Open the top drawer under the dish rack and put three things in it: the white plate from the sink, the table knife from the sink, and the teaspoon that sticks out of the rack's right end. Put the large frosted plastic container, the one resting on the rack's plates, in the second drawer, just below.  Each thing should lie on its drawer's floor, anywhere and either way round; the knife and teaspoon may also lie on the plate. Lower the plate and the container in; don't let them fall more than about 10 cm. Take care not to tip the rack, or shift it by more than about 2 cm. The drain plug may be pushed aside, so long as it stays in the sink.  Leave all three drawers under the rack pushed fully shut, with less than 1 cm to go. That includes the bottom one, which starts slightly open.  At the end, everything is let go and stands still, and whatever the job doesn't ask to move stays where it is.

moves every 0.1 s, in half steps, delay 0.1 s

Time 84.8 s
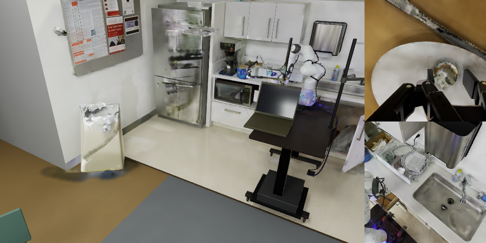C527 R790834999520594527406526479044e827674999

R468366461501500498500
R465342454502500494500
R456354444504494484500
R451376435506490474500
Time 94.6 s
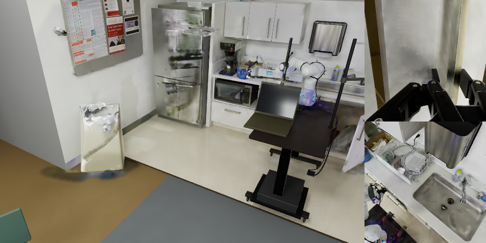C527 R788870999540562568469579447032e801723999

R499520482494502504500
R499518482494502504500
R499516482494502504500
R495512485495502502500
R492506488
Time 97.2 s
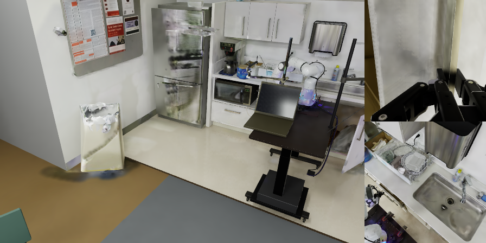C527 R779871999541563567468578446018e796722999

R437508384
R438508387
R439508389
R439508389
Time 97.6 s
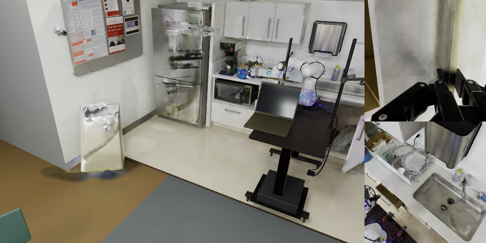C527 R771871999541563567468578446018e791721998

R439508389
R439508389
R439508389
R440508392
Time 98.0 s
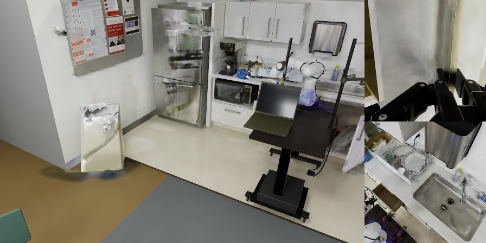C527 R763871999540563566468577445018e786721994

R444508398
R450508409
R458508421e461506458
R471508443e468504466
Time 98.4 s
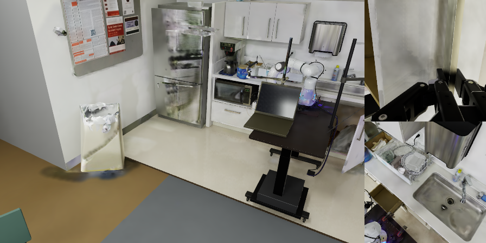C527 R756871999540564566468577445018e781722990

R477508454
R483508463
R485508468
R487508469
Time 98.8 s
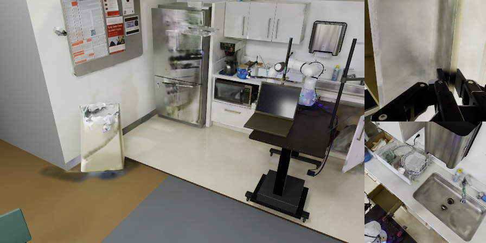C527 R752871999539564566468577444018e778722987

R485508468
R484508465
R483508463e476506469
R481508462e474506468
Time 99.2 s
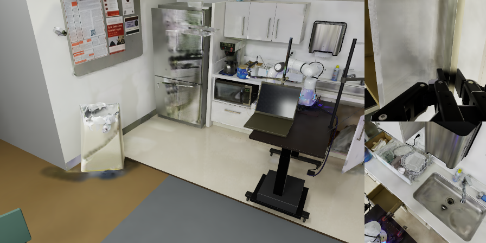C527 R751871999539564566468577444018e777722986

R484508465
R487508473
R493508480
R496508488
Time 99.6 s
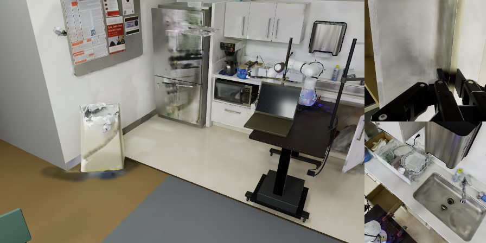C527 R749871999539564566468577444018e775722984

R499508491
R499508491
R499508491
R499508491
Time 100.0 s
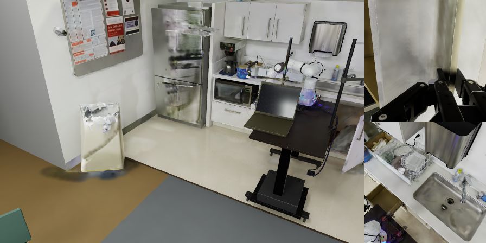C527 R749871999540564566468577444018e775722983

R499508491
R499508493
R500508494
R501508496
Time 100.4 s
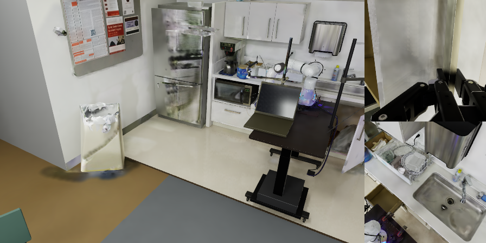C527 R749871999540564566468577445018e774722982

R501508496
R501508496
R501508496
R501508496
R501508496
R501508496
R501508496
R501508496499502502514
R502508494499502502514
R501508496499502502514
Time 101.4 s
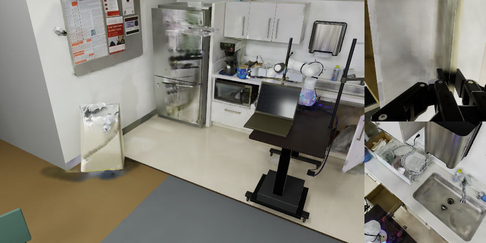C527 R749872999539564566467577445022e774722982

R504502501500500500506
R491462484
R479430461
R483386467
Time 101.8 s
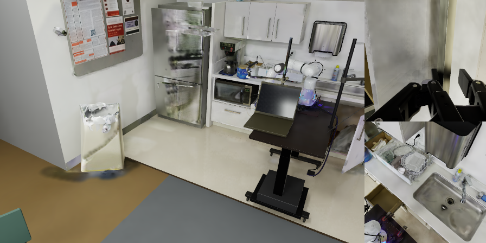C527 R748872999539565565466576445032e773722981

R490348481
R509318506
R523344522506498496500
R542340536505498493500
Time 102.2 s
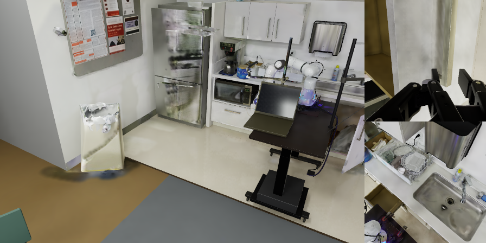C527 R743860999538567564465574443032e773712982

R555338541505498493500
R553368534503498493500
R554356537503498493500
R558346543503498493500
